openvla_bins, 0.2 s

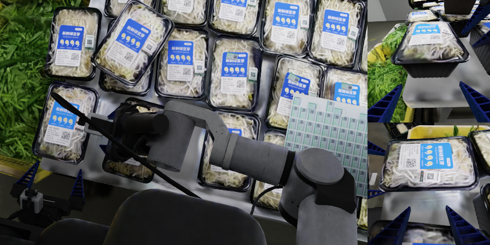R -183 22 1073, -64 -1 77, 21 -96 16, 66. L -300 110 1094, 19 -86 47, 98 20 -4, 103. Camera 1122, 0 -17 -98

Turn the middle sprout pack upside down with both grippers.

134 128 128 128 128 126 162 130 120 132 127 128 128 255
